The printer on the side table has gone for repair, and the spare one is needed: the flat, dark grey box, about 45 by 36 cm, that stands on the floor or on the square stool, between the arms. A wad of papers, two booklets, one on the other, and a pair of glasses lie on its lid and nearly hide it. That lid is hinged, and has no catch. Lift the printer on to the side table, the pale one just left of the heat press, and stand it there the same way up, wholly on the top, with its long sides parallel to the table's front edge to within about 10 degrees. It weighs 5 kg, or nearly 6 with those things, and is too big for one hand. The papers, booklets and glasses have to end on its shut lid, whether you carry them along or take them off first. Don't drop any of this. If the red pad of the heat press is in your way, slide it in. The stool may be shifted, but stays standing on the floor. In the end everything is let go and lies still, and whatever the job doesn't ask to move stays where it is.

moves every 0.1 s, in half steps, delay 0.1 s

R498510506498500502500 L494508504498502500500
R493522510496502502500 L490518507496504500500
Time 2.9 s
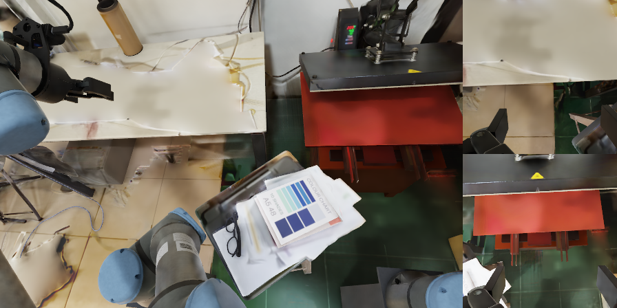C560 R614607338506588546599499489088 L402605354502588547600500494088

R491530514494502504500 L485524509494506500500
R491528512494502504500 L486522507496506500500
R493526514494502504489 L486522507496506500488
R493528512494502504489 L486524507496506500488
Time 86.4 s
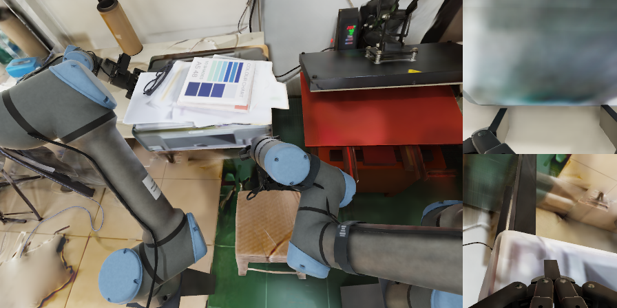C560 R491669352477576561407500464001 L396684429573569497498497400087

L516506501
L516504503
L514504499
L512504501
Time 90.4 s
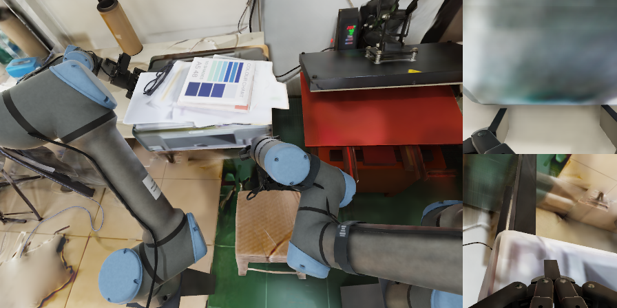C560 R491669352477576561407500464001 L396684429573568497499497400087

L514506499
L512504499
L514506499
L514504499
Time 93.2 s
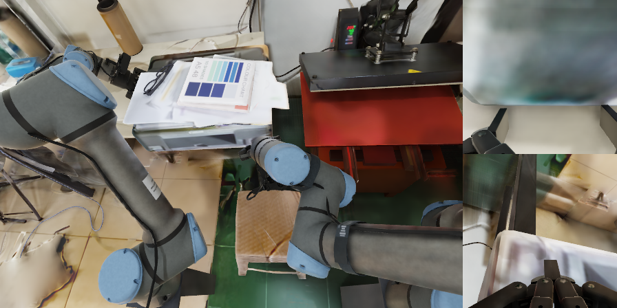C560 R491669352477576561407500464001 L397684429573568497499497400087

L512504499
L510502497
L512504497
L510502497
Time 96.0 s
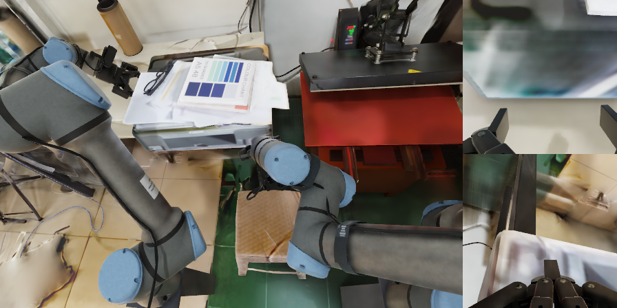C560 R491669352477576561407500464001 L389673426573568496498497400087

L490488495
L496494500
L498496500
L498496500
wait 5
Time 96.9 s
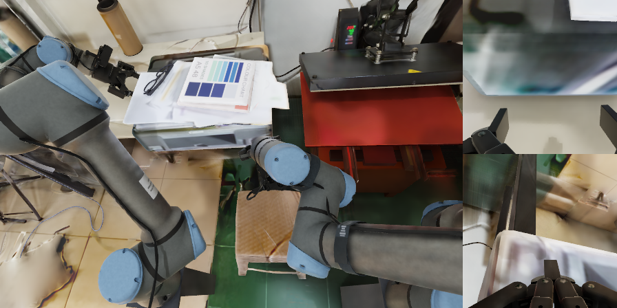C560 R491669352477576561407500464001 L387671425573569496497498400087

hold
L495498490500498500496
L489496479498496500500
L487494479
L487494479498494502488
L487494477500494502488
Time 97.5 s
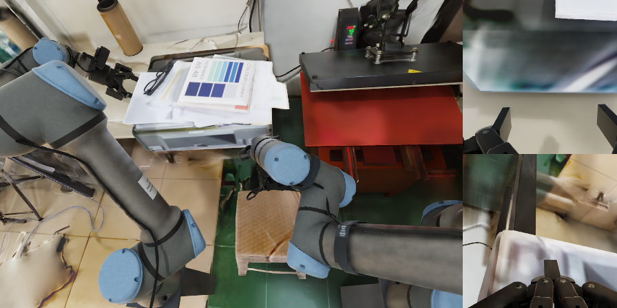C560 R491669352477576561407500464001 L386671422573569497499497400083

L486494471500494502489
L486494471500496502500
L487494475500496502500
L489494475500494502484
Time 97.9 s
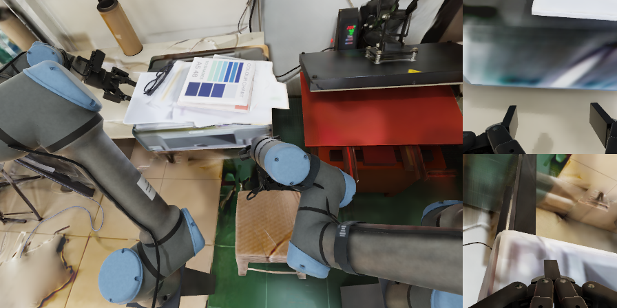C560 R491669352477576561407500464001 L383669417572570500503497400071

L490496473498494500484
L488496469498494500485
L488496471498494502500
L488494469500494502500
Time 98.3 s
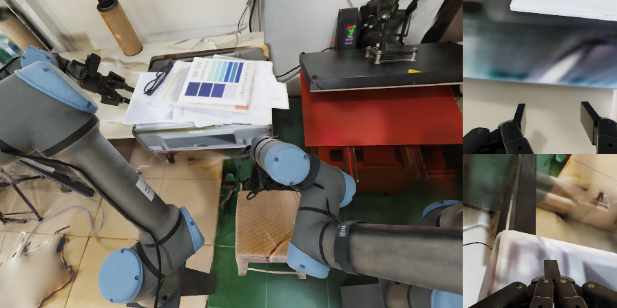C560 R491669352477576561407500464001 L381669412571570502506496400055

L488496469500494502500
L488496471500494500500
L490496471498494502485
L490496471498494502485
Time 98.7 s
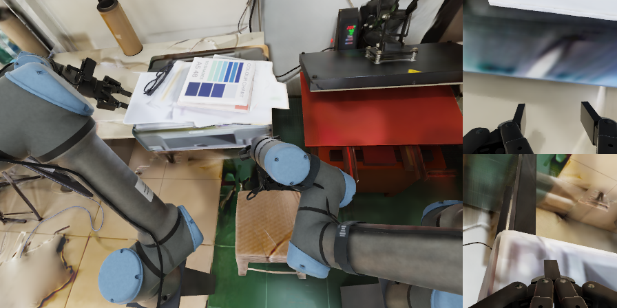C560 R491669352477576561407500464001 L379668407571571504510496401056

L490496469500494502485
L490498469500494502500
L490496467
L490496469498494502500
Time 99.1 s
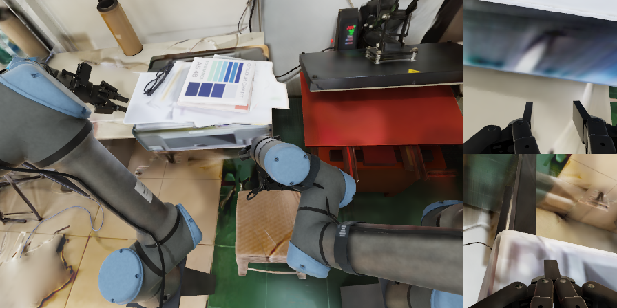C560 R491669352477576561407500464001 L377667401570572506514495401041

L492496469500494502500
L494498470498492502487
L494498470500494502487
L492500467498494500487
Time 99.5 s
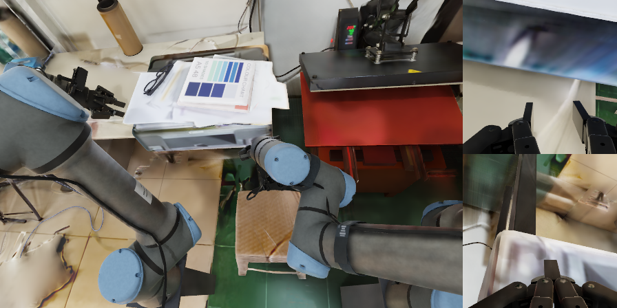C560 R491669352477576561407500464001 L376667396568573508517495402035

L494498468500494500500
L494498468500494502500
L494498468500494502500
L494500470498494502500
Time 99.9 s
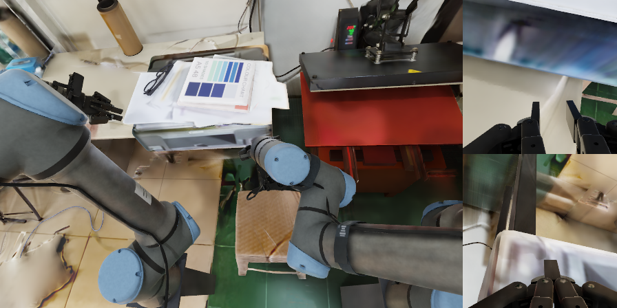C560 R491669352477576561407500464001 L375666390567573511521495402028

L494500470498494502488
L496500470498492502488
L496498468500492502488
L498498468500492502500
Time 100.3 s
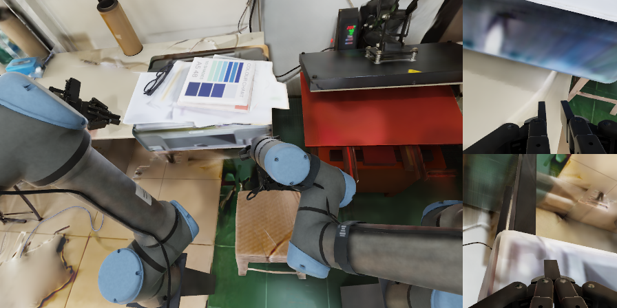C560 R491669352477576561407500464001 L373666384566574513525494403016

L498498468500494502500
L498500468498494502500
L496500468498492500500
L500500468498492502492
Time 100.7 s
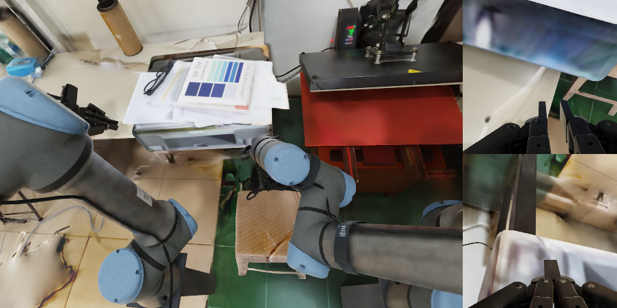C560 R491669352477576561407500464001 L373666378565575515529494405016

L500500468500492502492
L504500468500492502492
L502500468500492502500
L502500468498490502500
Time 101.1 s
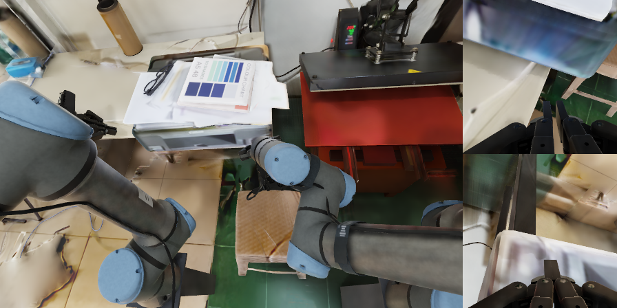C560 R491669352477576561407500464001 L373666372563576518534494406007

L502500468498492502500
L502502470498492502500
L506502472500492502495
L510502473498490502495
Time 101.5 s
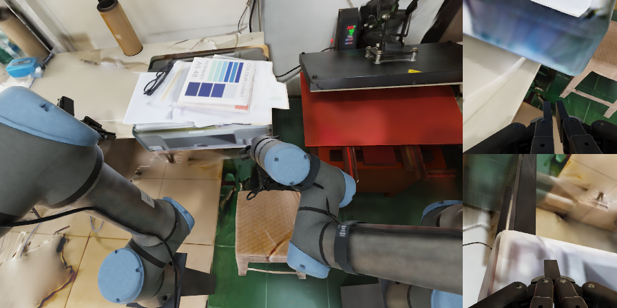C560 R491669352477576561407500464001 L374666367561577521539494408007

L512500471498488502495
L512500471498490504500
L512500469500490504500
L512502471498490504500
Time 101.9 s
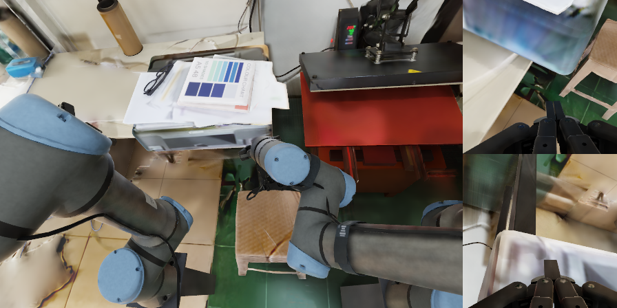C560 R491669352477576561407500464001 L376666362558578524545494411002

L509500479498492502498
L513502481498492502498
L519502481500490502498
L525502477500488502498
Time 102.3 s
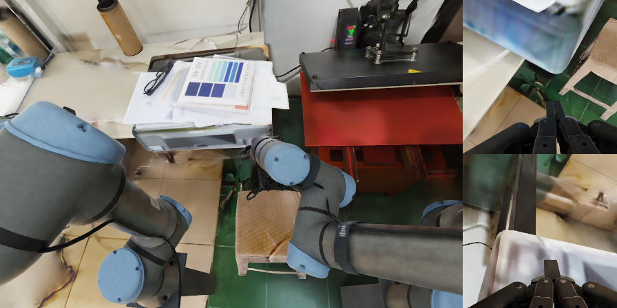C560 R491669352477576561407500464001 L378666357555579526550494414002

L523500479500488502498
L523500479498490502498
L523502479498488502498
L517502487498492502498
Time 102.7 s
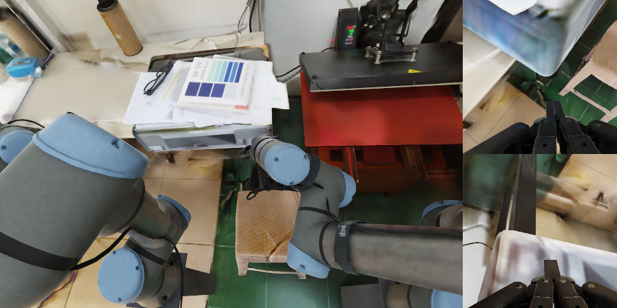C560 R491669352477576561407500464001 L382666353552580529556494417002

L519502489500492502498
L523500491500494502498
L531502488500490502498
L529502488498490502498
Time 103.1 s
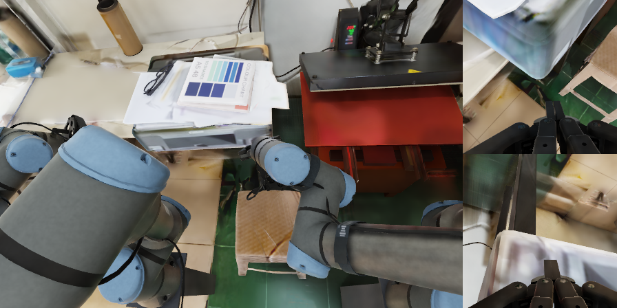C560 R491669352477576561407500464001 L386667351549581531560494420002

L531502488498490502498
L531500488498490502498
L527502492498492502498
L526502494500492502498
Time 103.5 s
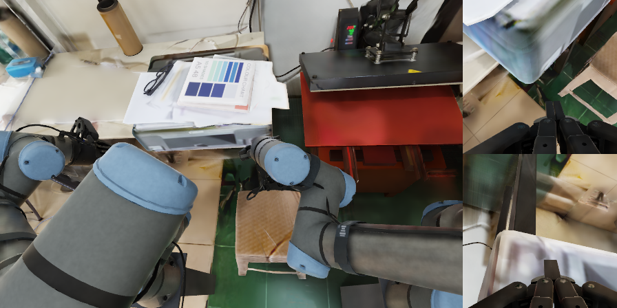C560 R491669352477576561407500464001 L391667349546582534565494424002

L528502496500494502498
L532502494500492502498
L532502496498492502498
L532502494498492502498
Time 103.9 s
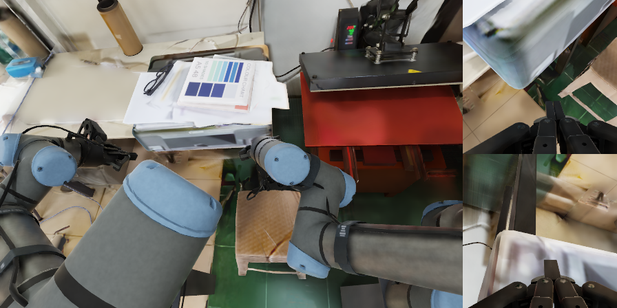C560 R491669352477576561407500464001 L396667347543583535569495428002

L534500496498492502498
L530502496500492502498
L530502498500492502498
L530502498500492500498
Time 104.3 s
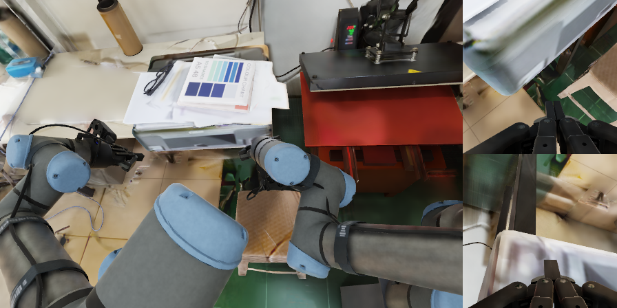C560 R491669352477576561407500464001 L402668347540584537573495431002

L534500498498492500498
L534502498498492502498
L534502498500494502498
L534502498500494502498
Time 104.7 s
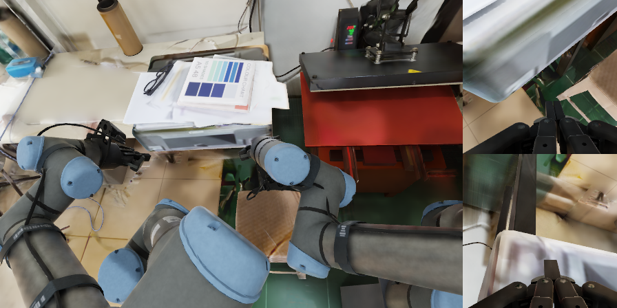C560 R491669352477576561407500464001 L408668346537585538576496435002

L526500500
L528500502498494502498
L528502500498494502498
L536504500498492502498
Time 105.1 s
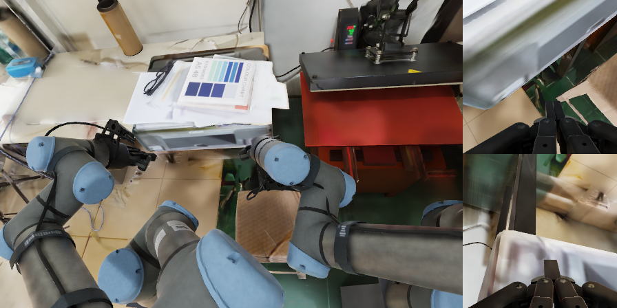C560 R491669352477576561407500464001 L413668346535585539578496438002

L534502500500492502498
L534502502500492502498
L528502502500494502498
L528502502498494500498
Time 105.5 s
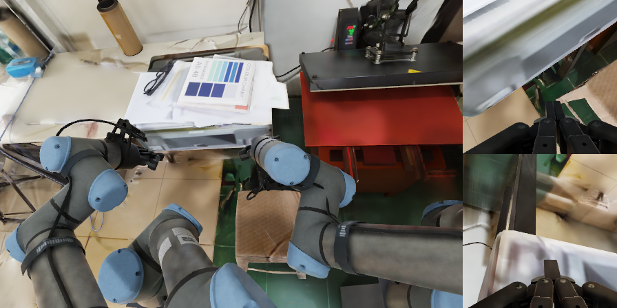C560 R491669352477576561407500464001 L419668346532586540581497442002

L530502504498494500498
L534502504498492502498
L534504504498494502498
L530502502498494502498
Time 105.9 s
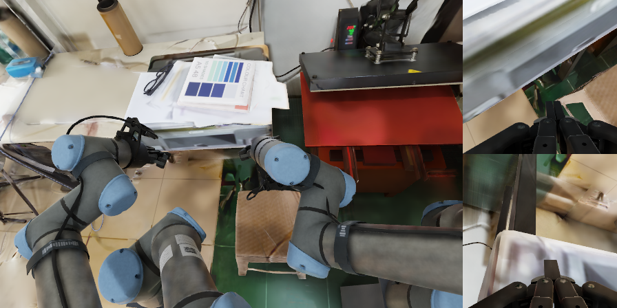C560 R491669352477576561407500464001 L424669347529586541584498445002

R502502500 L530502506500494500498
R504502500 L532502506500492502498
R506502500 L534504508498494502498
R506502500 L534504506498494502498
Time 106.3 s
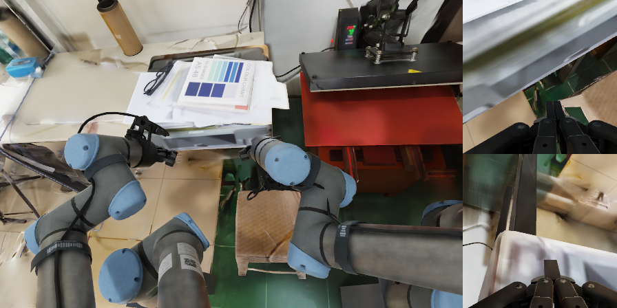C560 R492669352477576561406500465001 L429669348527587542586498449002

R504502500 L528504508
R504502500 L526502508500494500498
R504500500 L522502507
R506502500 L522502507498494500498
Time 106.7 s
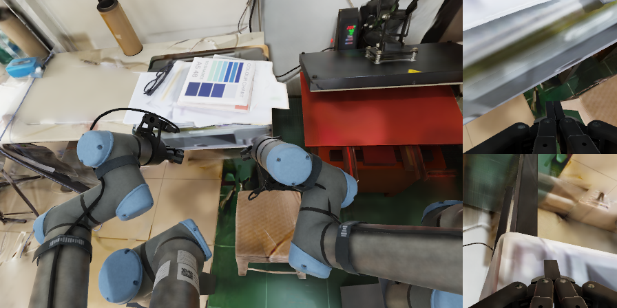C560 R492670352477576561406500465001 L434669349525587542588499452002

R504500500 L520502507
R504500500 L518500507498496502498
R504500500 L516500507
R504500500 L514500507500496502498
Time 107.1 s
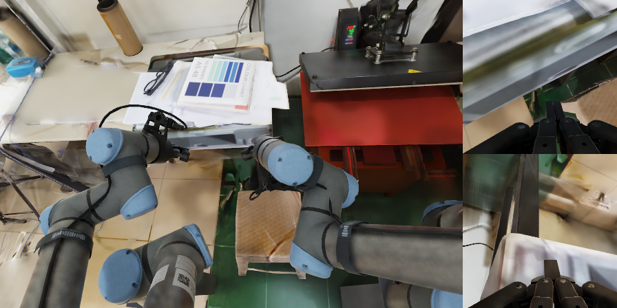C560 R493670352477576561406500465001 L437670350523588542589499454002

R504500500 L514500509
R502500500 L512500507
R504500500 L512502507498498500498
L508500504
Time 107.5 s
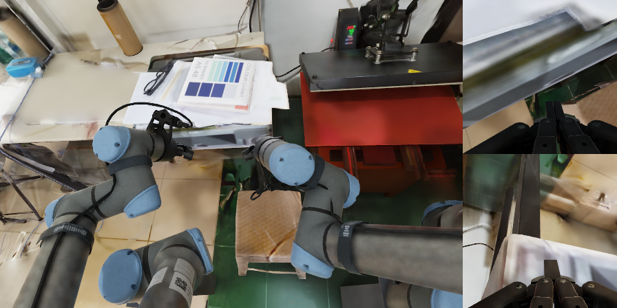C560 R494670352477576561406500465001 L440670351522588543590499455002

R504502500 L508500506
L508500504
L508500504500498500498
L506500504
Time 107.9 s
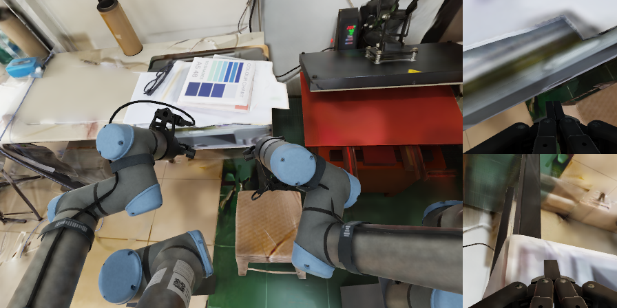C560 R494670352477576561406500465001 L441670352521588542590499456002

R502500500 L506500504
L506500504
R504502500 L506500504
L504500504500498500498
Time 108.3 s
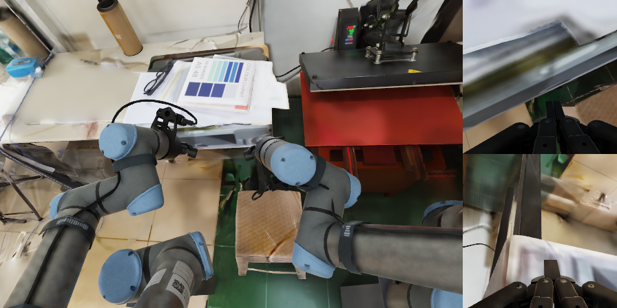C560 R494671352477576561407500464001 L442670353521588543590499457002

L506500504
R502500500 L506500504
R504500500 L506500504
R504500500 L504500504
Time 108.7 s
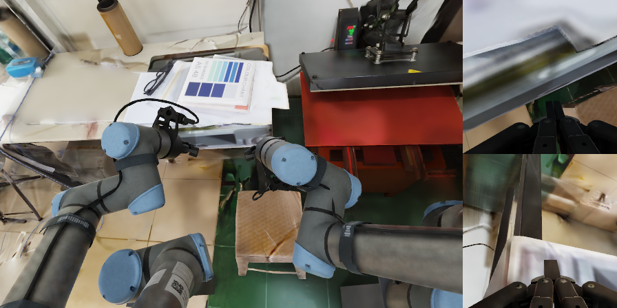C560 R495671352477576561407500464001 L443670353521588543591499458002

R502500500 L506500504
R502500500 L506500504500498502498
L504500502
hold
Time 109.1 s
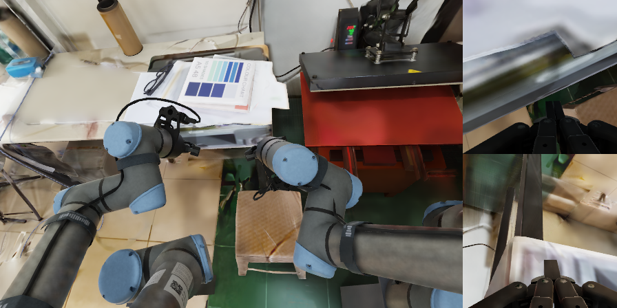C560 R495671352477576561407500464001 L443670354520588543591500458002

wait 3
R500500502 L500500502
R500500504 L502500504
R500500504 L502500506
R500502504 L500498506
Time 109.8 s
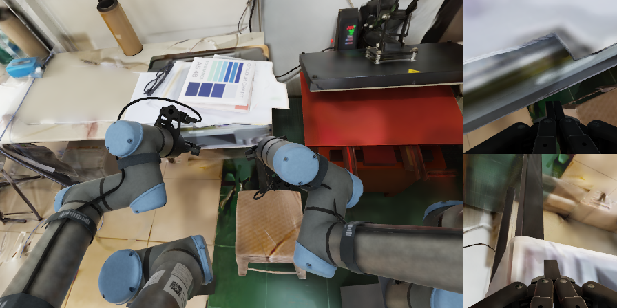C560 R496671352477576561407500464001 L444670354519588543591500459002

L498498506
L498496504
R498500502 L500498504
R498498504 L500496504
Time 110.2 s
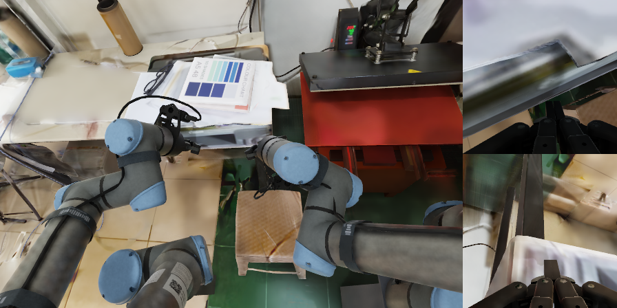C560 R496671353477576561407500464001 L443670355519588543591500459002

R500498504 L500496504
R502498502 L498496502
L498498500
R500498502 L500498502
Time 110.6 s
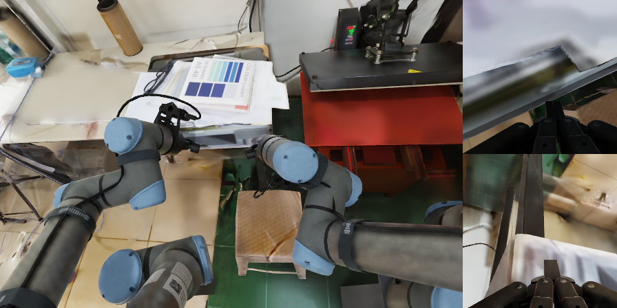C560 R495671353477576561407500464001 L443669356519588543591500459002

R500496502 L500496502
R500496502 L500496502
hold
hold
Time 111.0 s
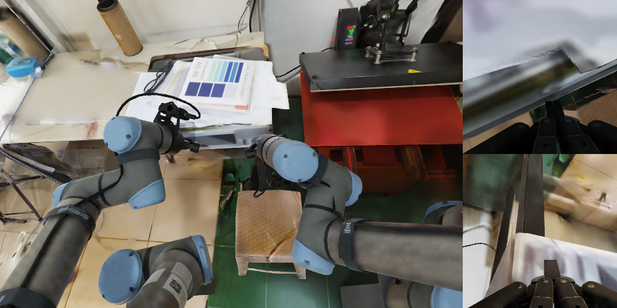C560 R496670353477576561407500464001 L443669356519588543591500459002

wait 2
R500498502 L500500502
L500498502
R498496504 L500496504
R498496504 L500494504
R498496502
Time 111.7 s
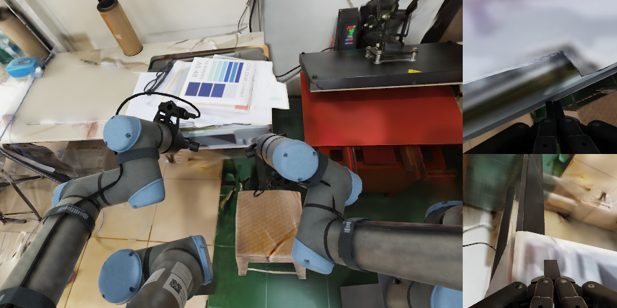C560 R495670354477576561407500464001 L443668356519588543591500459002

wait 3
R500500500
R500498502 L498498502
R500496504 L498496504
R498496504 L498496504
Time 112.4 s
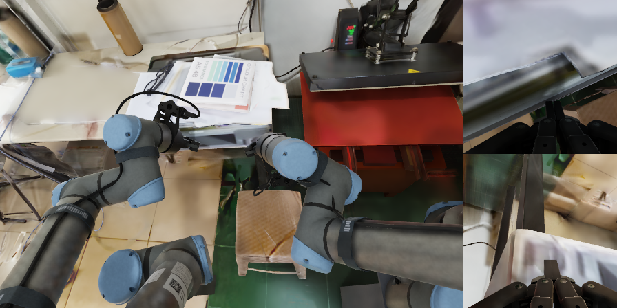C560 R495669354477576561407500464001 L443668356519588543591500459002

R500496502 L498496504
L498496504
L498496504
L498496504
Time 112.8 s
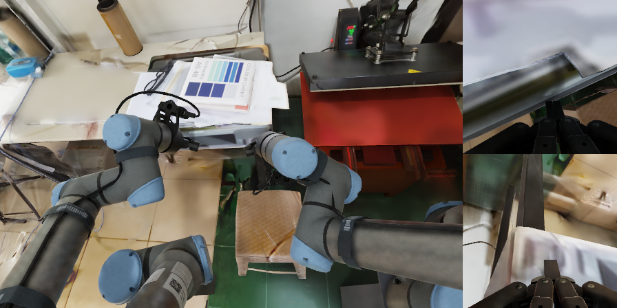C560 R495669354477576561407500464001 L443668356520588542591500459002

L498496504
L498496504
L498496504
L498496504
L498496504
L498496504
L498496504
L498496504
L498496504
L498496504
R500500502 L498496504
R498498504 L498496504
R498496506 L498496504
R498496504 L498496504
R500496504 L498496504
R500496502 L498496504
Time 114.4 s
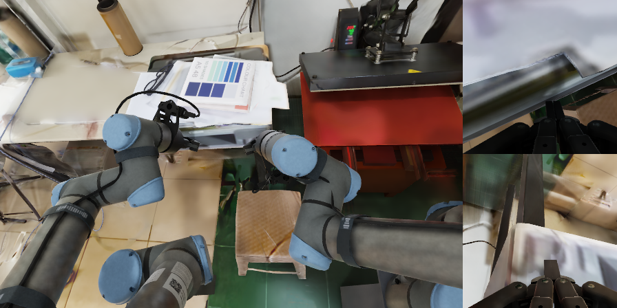C560 R495668355477576561407500464001 L443668356520588542591500459002

R500496502 L498496504
L498496504
L498496504
L498496504
L498496504
L498496504
L498496504
L498496504
L498496504
L498496504
L498496504
L498496504
L498496504
R498496502 L498494504
R498494504 L498494506
R498494504 L498492508
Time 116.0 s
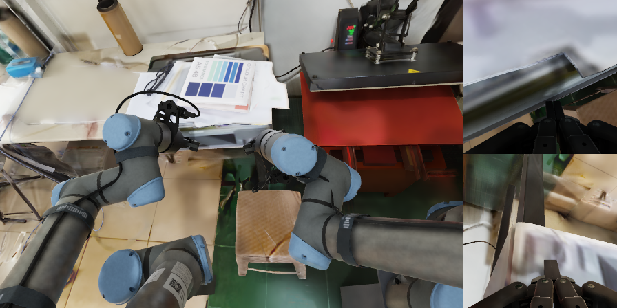C560 R495668355477576560407500464001 L443668356520588542591500459002

R498492504 L498492508
R498494504 L496494508
R498496506 L496494508
R498498506 L495494510
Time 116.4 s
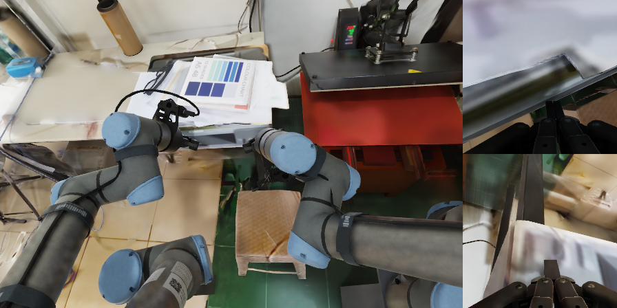C560 R494667356477576560407500464001 L443667357520589542591500459002

R500500500 L500500500
R500500500 L500500500
L501498488
L505502480
